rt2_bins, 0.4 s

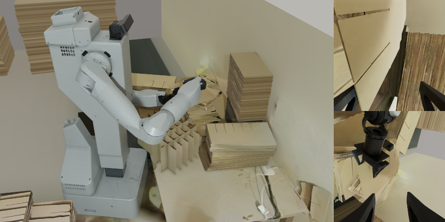R 470 118 456, -32 76 -56, -33 47 82, 39. L 492 298 257, 84 45 -29, 26 14 96, 75. Camera 514 -1540 1420, -8 82 -56, 99 10 0

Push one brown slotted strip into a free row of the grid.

0 128 128 128 128 128 128 146 126 129 136 140 106 126 139
